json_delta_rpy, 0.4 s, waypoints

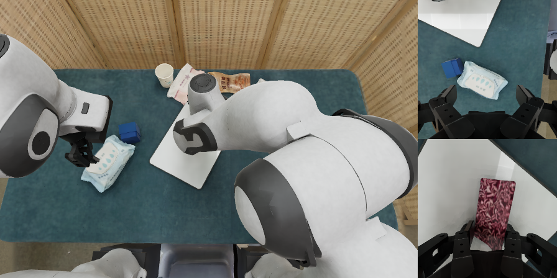R 494 -9 23, 0 0 -100, 20 -98 0, 38. L 334 246 311, 1 0 -100, -100 1 -1, 85. Camera 144 -28 859, 36 0 -93, 3 -100 1

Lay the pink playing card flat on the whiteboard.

{"right": {"position": {"x": -2.0, "y": -3.4, "z": -1.1}, "rotation": {"roll": 0.0, "pitch": 0.4, "yaw": 0.0}, "grip": 1.00}}
